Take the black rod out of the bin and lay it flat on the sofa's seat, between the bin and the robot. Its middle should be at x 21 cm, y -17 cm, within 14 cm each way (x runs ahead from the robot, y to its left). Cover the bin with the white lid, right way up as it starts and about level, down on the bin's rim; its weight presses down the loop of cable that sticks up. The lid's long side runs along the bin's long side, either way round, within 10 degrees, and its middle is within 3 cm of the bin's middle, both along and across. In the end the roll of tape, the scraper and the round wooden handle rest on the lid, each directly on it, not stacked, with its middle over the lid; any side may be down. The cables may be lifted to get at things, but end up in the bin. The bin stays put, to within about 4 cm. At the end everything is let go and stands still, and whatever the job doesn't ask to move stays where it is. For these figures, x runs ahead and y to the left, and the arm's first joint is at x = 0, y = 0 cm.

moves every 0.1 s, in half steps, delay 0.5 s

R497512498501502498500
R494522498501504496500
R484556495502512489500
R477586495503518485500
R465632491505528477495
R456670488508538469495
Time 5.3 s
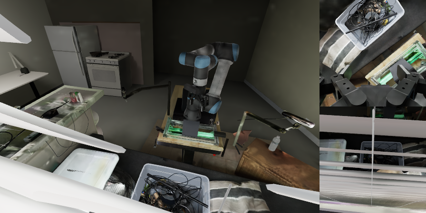C533 R559630448503600501442501581085

R447702486510544463491
R441724485510550459491
R439736484510552459493
R439742484510554456493
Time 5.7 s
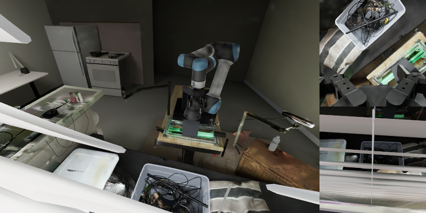C533 R557635447506600501445503583085

R439744484510554456494
R438746485510554456494
R438746485510554456493
R438746485511554454494
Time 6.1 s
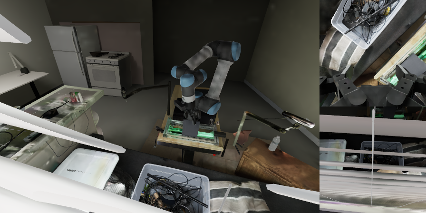C533 R551656445520598502460506592078

R441746485511554454493
R441746485511554454493
R440746482510554456493
R438746481510554456494
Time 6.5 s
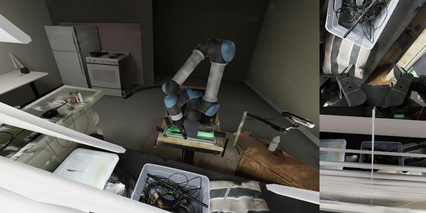C533 R542685442537593499483508598071

R437746480510554456493
R437746480510554456494
R437746480510554456494
R437746480510554456494
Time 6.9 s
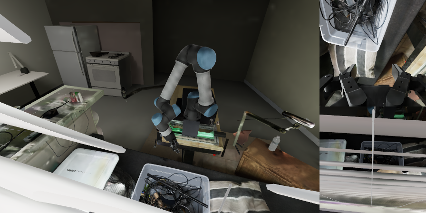C533 R534714440552585493506504600065

R448744478509550461495
R459744475508546462495
R482722476507534471500
R501702477504524479500
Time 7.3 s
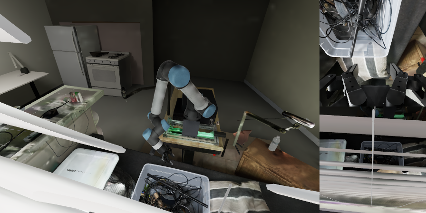C533 R526743437564575483528497596058

R515658481503516488500
R520620484503508492500
R518576490501504496500
R515546495
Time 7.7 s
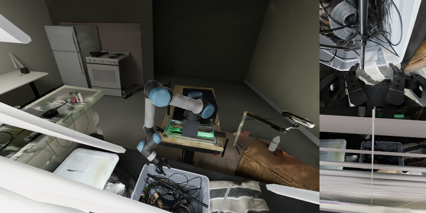C533 R518772434571564472546488588053

R511524498
R510512499
R507506500
R507504500
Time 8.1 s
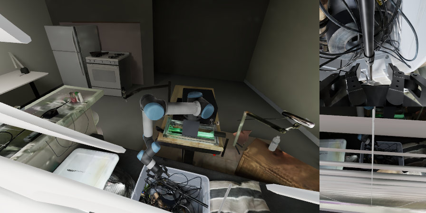C533 R518792431573560467552483584051

R507502500
R504502501
hold
hold
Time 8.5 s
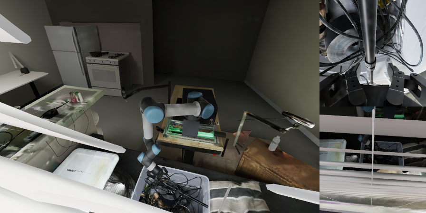C533 R519796431573560467552483584051

hold
hold
R506508494
R513518487
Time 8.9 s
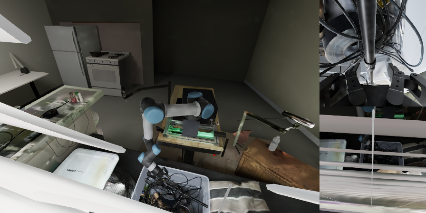C533 R520797431573560467552483584051

R521538483
R526554479
R525560480
R524562482
R516550487
R511540491
R507526493502502501460
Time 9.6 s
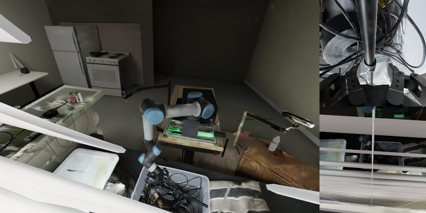C533 R521799430573559467552483584051

R505518496502502501460
R502510497502502501460
R501504498
R498500499500500500464
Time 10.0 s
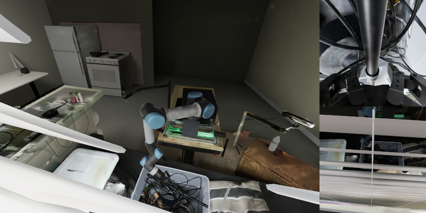C533 R524806428573559467552483584051

R499498502500500500477
R499492502500500500477
R499484502500500500477
R500468500
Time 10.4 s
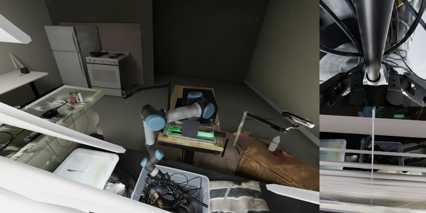C533 R525808427573560467553483583029

R498454499
R498446499
R496442499
R496454499
R496466499
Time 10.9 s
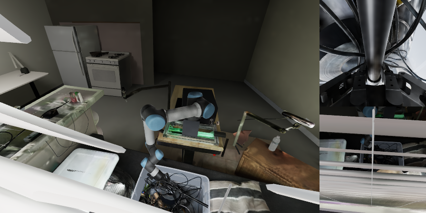C533 R525808427573560467553483583023

R496478499
R496486499
R496492499
R496496499
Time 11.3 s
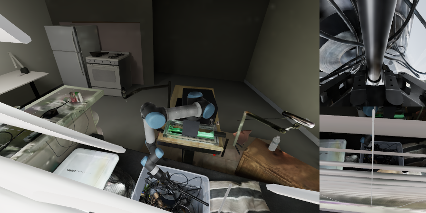C533 R525803427573560467552483583023

hold
hold
hold
R500504500
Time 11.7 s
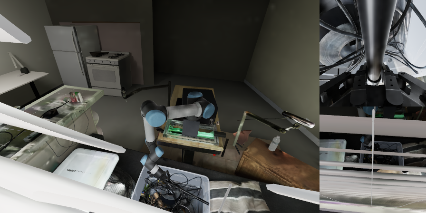C533 R525800427573560467552483583023

hold
hold
hold
R503504499
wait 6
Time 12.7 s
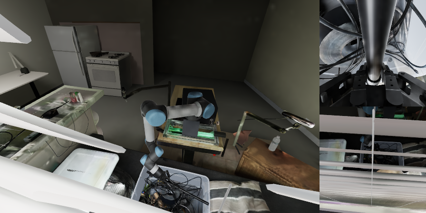C533 R525799427573560467553483583023

R500484500
R499472502500498500490
R494430506501496503490
R488394507501492503490
R476358525501486506490
R464334543500482507490
R444350585502478508490
R425372621501476510490
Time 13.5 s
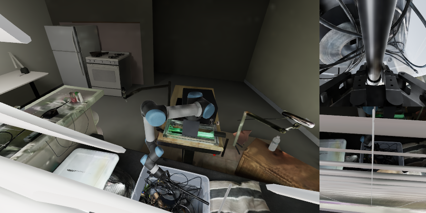C533 R525799427573560467552483583023

R409412653502476511490
R396446676502474511490
R389468690502474511490
R384482699502474511490
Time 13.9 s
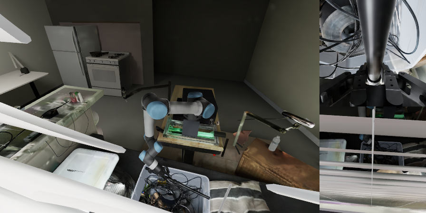C533 R523784429573561470549483586023

R381492702502474511490
R380498704502474511490
R386526698501474510490
R392552693501476510490
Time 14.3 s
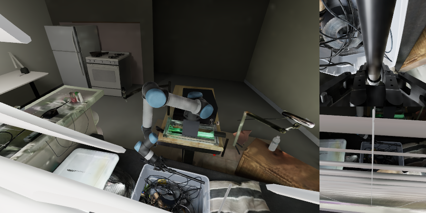C533 R513773445573565478541485590023

R416600667502480508490
R440640642501484506490
R470676607502490504490
R492700578502494501490
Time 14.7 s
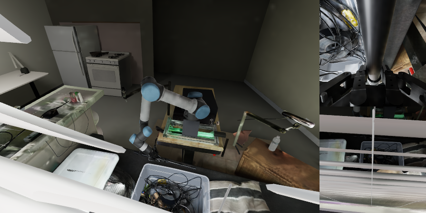C533 R499772469572568487531485594023

R507704555
R514702540
R515672529
R511644519
